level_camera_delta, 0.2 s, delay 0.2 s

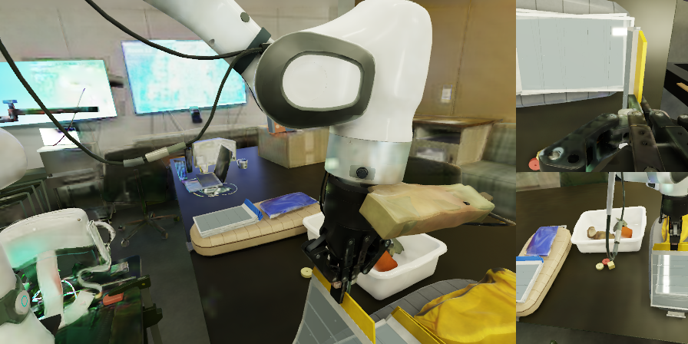R 97 271 291, -12 99 -1, -93 -12 -36, 4. Camera 546, -2 29 96, 100 7 0

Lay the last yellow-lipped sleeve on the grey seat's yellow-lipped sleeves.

R568556516497502495496
